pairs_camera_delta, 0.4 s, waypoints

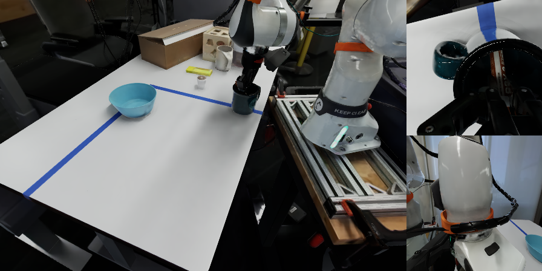R 155 -167 858, -10 70 71, -57 54 -62, 17. Camera 521, 2 -74 -67

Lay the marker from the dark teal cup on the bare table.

position x=-12 y=-75 z=-58 rotation rx=-1.0 ry=-0.3 rz=-10.6 grip=-17
